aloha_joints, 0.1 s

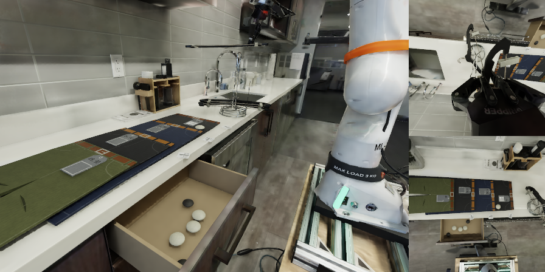R joints -11 13 -39 -78 19 97 -57, 507 -419 593, 22 2 -98, -12 99 -1, 23. Camera 80 649 523, 50 -78 -37, -83 -55 3
[-0.189, 0.231, -0.679, -1.356, 0.339, 1.688, -0.997, 0.27]

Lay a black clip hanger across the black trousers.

[-0.072, 0.055, -0.640, -1.632, 0.236, 1.870, -0.867, 0.05]
